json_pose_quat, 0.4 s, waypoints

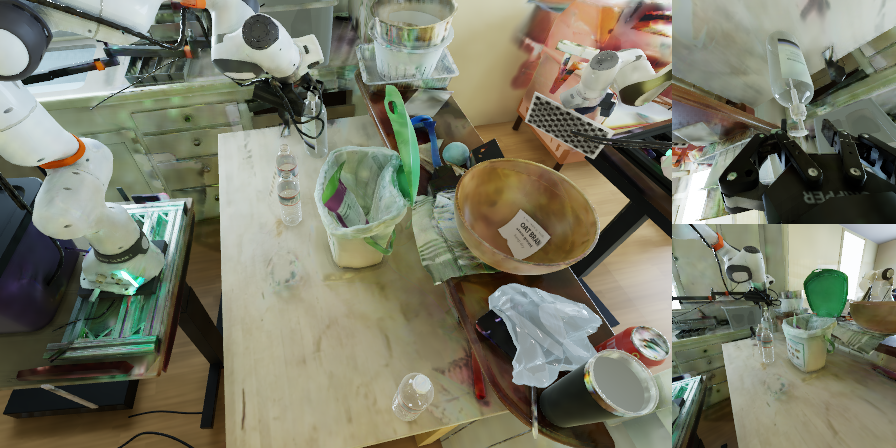R 511 351 266, 23 60 -76, -87 49 12, 54. Camera 528 -599 880, 4 60 -80, 100 -7 0
{"arm": {"position": [0.511, 0.351, 0.266], "rotation": [0.265, -0.457, 0.820, 0.220], "gripper": 0.054}}

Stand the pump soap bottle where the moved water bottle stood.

{"arm": {"position": [0.525, 0.384, 0.223], "rotation": [0.265, -0.456, 0.821, 0.220]}}
